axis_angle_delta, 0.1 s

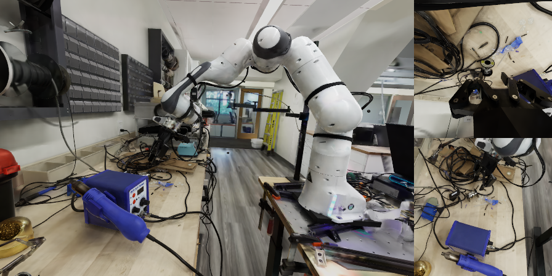R 680 -158 99, 38 30 -88, -58 81 3, 59. Camera 417 566 361, 2 -98 -19, -100 -3 5

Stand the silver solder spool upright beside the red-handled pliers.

position: 0.8 0.2 -0.7; rotation: -0.04 -0.71 0.71 2.1; gripper: 5.8
